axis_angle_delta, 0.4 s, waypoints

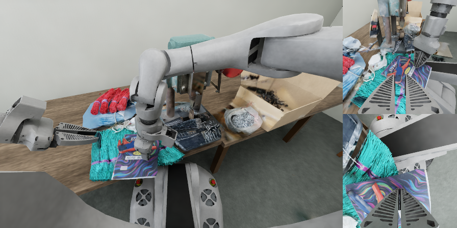R 84 130 8, 4 15 -99, -97 22 0, 2. L 88 310 145, 40 -65 -65, -85 -53 0, 26. Base. Camera -228 25 532, 75 0 -67, 0 -100 0

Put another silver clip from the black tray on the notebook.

right gripper: 2.4
left position: 0.0 0.0 0.0; rotation: 0.70 -0.39 0.60 0.1; gripper: 2.8
base: 0.0 0.0 0.0
